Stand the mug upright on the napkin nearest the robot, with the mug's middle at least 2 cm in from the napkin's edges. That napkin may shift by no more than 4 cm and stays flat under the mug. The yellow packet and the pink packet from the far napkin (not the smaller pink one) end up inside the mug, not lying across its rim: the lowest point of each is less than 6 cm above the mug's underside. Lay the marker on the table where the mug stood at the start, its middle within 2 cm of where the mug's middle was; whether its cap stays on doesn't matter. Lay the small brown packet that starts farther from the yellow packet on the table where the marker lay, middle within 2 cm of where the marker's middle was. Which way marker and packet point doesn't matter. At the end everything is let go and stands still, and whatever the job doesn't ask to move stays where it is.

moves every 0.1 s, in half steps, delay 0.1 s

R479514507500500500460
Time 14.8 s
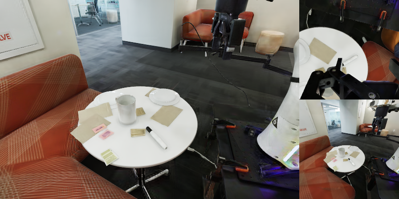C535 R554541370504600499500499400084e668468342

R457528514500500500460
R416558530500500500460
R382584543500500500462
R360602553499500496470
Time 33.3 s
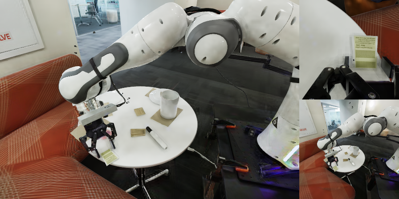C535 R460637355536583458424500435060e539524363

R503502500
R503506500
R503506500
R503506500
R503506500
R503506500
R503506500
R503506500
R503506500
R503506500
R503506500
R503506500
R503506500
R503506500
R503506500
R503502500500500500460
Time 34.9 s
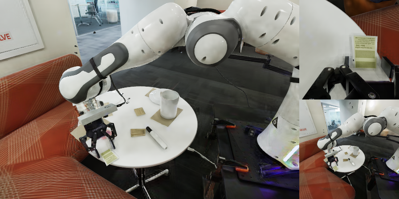C535 R460637355536583457424500435060e539524363

R503500500500500500460
R503500500500500500460
R504496499500498500460
R506496498500498500460
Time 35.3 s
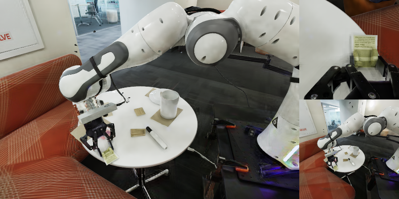C535 R459637356536583457423500436044e539524364

R506496498500498500460
R500478503500498500460
R496462508
R495418509507496505490
R496374511512494511490
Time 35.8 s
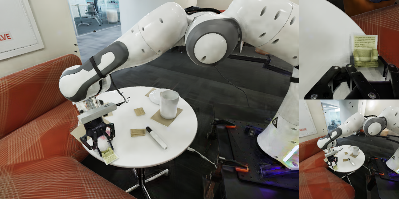C535 R459636356536583457423500436043e540521363

R499326511518492516490
R513294510522490518490
R541286521527488520490
R565292535531488521490
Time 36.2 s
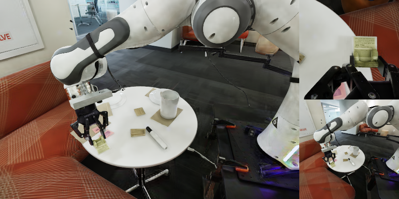C535 R452613357527589464426496433043e544505361

R613340568531488521490
R651386595531488521490
R684436616527488520490
R700466623524488519490
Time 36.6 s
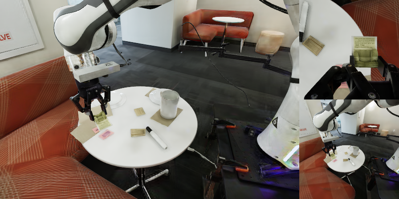C535 R461595369516596479428497430043e557482358

R703480620521486519490
R701480614521486519490
R695478611521486522490
R689474609521486522490
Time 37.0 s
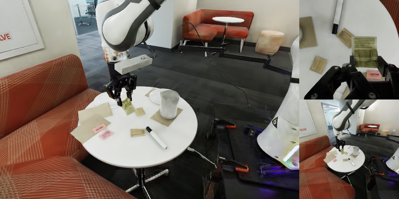C535 R483595390507599492431499428043e573467359

R682474607519484523490
R678474605519484523490
R672478602518484522490
R668480600518484522490
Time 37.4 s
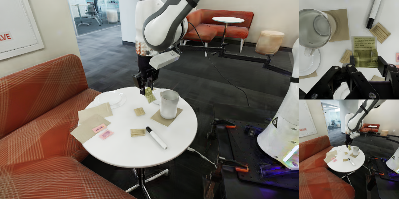C535 R504594410496600503434500425043e588459362

R645482578515486519490
R621484556513486515490
R581484519506488511490
R550486495502490506490
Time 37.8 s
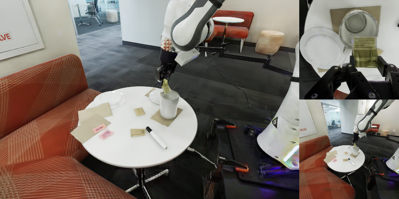C535 R520593425488599511436501423043e597455363

R529488481500490503490
R522490479500492503490
R520492481500492500490
R523494481500492500490
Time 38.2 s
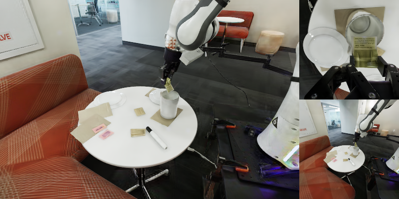C535 R522593425487599511437500422043e600454363

R520494483498494501490
R515492487
R509494495
R504496499
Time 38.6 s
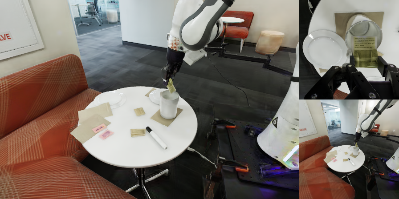C535 R524592422486599510439500421043e603454362

hold
R497504503
R496504501
R496504501
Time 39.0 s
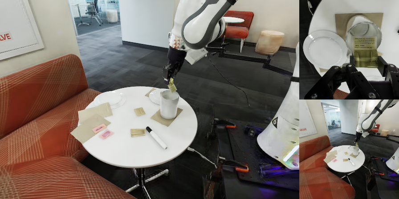C535 R525591422486598510439499420043e605453362

R497504503
R497504503
R498504504
R497504503
R497504503
R495502504
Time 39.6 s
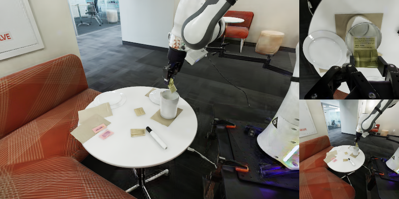C535 R525592422486599510439499420043e604454362

R495500504
R495500504
R494500502
R496500501
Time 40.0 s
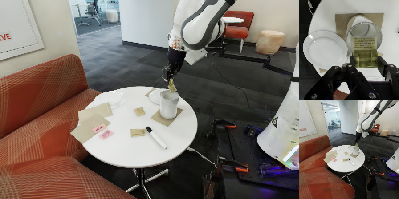C535 R524592422486599510439500420043e604454362

hold
hold
hold
hold
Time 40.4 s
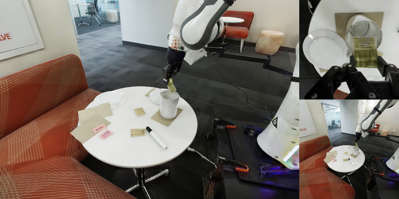C535 R524592423486599510439500421043e603454363

R505520493
R507540489
R510558484
R513572481
R513574484
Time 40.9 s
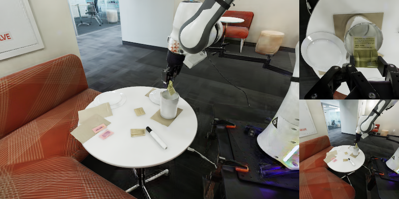C535 R524598421486599510438499422043e598455363

R511572488
R508568494
R507564496
R507556502
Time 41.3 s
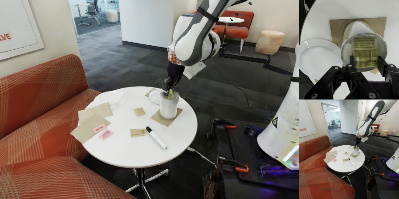C535 R525608419486599510438499422043e590458365

R505546503
R502530506
R499514506
R498504507
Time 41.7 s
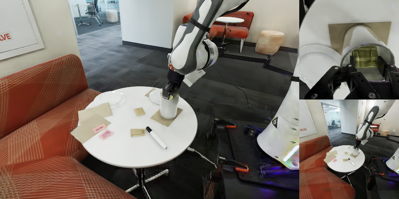C535 R526614419487599510438500422043e584461367

R497498505
R498496504
R500496503
hold
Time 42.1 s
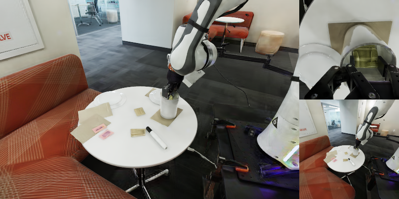C535 R525614420487599510439500421043e584461367

hold
hold
hold
hold
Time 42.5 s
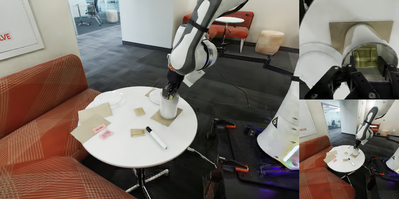C535 R526614420486599510439500421043e584461368

hold
R502498499500500500514
R502498499500500500508
R502498499500500500508
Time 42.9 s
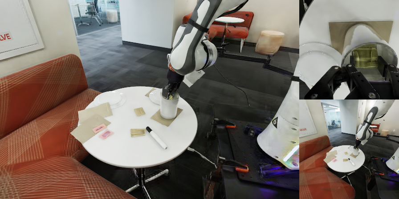C535 R525614420486599510439500421049e584461368

hold
hold
hold
hold
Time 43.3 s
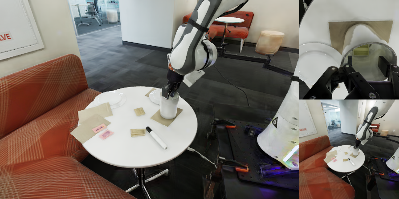C535 R525614420486599510439500421050e584461368

hold
R503470497
R503442497
R502400496500490497500
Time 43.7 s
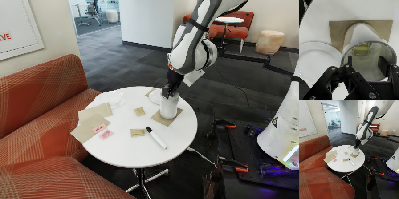C535 R525612421486598511440500420050e587460367

R502370490499482496500
R459402472498460494500
R415448451496442493500
R371504438498428488500
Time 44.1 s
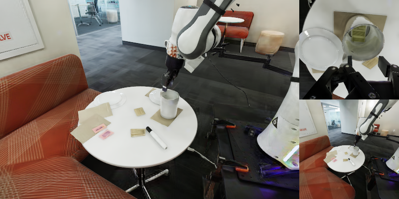C535 R520596419485598509454501411050e595456363

R340548438500424484500
R324576443500422482500
R316592450502422480500
R312596455502422480500
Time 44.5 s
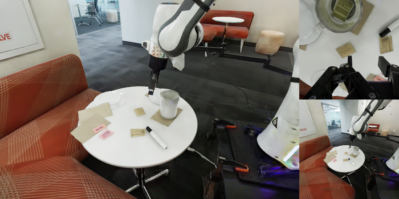C535 R498599407486599504493503400050e585461362

R311596459502422480500
R311592459502422483500
R310588462502422483500
R312586464502422483500
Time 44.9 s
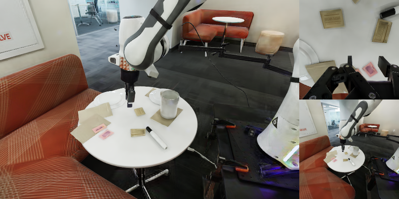C535 R472609398492600500533503406050e565474363

R313586465503424485500
R340576476504436486500
R366570486503448487500
R413554502502468490500
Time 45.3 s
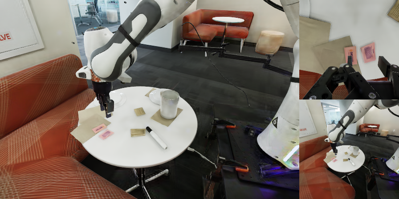C535 R450617390497600499563501422050e552489364

R446538511502482493500
R472526516503492495500
R486518514503496495500
R492514512503498495500
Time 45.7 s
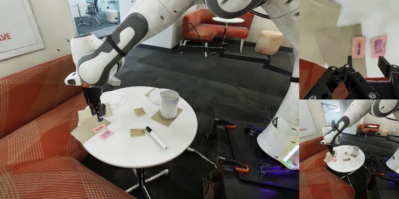C535 R444620390498600499568501427050e547498365

R495514507502498496500
R494512505
R495510504
R497506503
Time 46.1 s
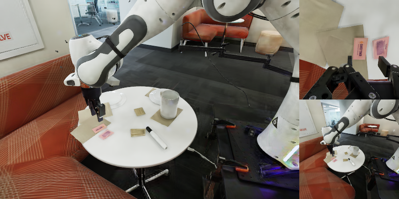C535 R443621391500600500569500428050e546500365

hold
hold
R500496497
R502496499
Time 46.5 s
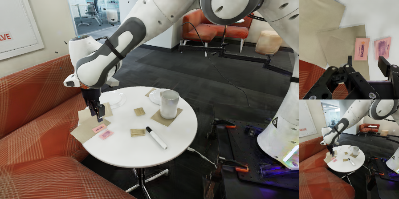C535 R443622392500600500569500428050e546501366

R503498497
R504498499
R504498499
R504498499
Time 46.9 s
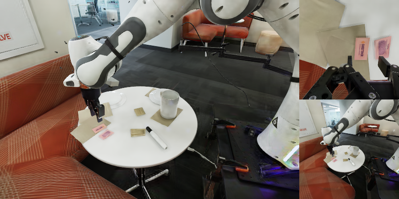C535 R443622391500600500569500427050e546501366

R504498499
R504498499
R521516516502502499494
R537532532502504499494
R542552538
R536566538
R522564526
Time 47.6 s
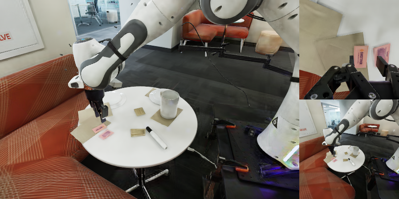C535 R448627395502600500567498426044e546502367

R509560514
R499548506
R494538502
R491528505501498504500
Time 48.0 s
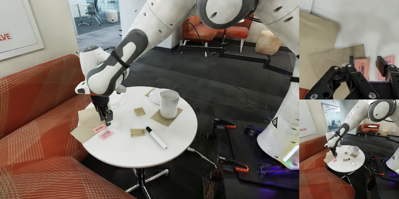C535 R450634397503600500566498425044e545504369

R488524505499498506500
R488516505499498506500
R485514504501498507500
R484510506501498507500
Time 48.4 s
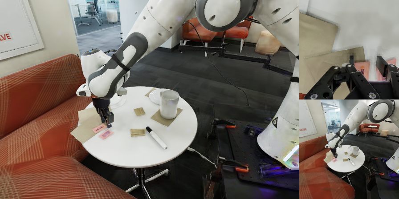C535 R451636396503600500566498425044e545505369

R485510504499498506500
R485510504499498506500
R487510503
R488508505
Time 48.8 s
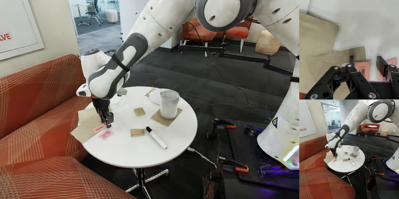C535 R450636397502600500566499425044e544506369

R491506502
R493504501
R494500499
R496500498
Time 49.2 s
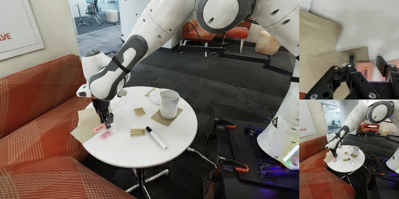C535 R449637397500600500567500426044e544506369

hold
hold
hold
hold
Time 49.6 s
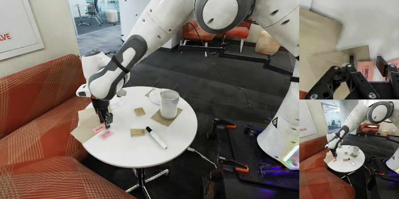C535 R449637397500600500567500426044e544507369

hold
R503500500502500499460
R503498500502500499460
R503498500502500499460
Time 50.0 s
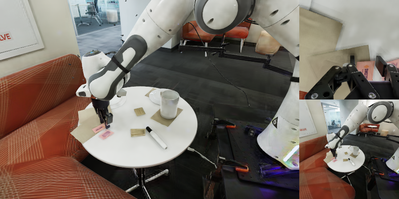C535 R448637397500600500567500426033e544507369

R504502499502500499467
R504500499502500499467
R504500499502500499467
R504478499
R504456499502504496490
R506406501502516490490
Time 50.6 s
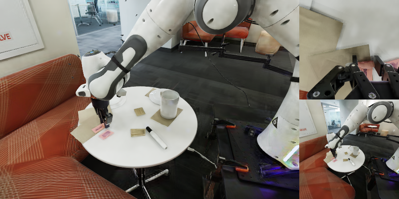C535 R448636397500600500567500426033e545505369

R507358499504528486490
R507316502506538482490
R508292501506542479490
R535294508507548476490
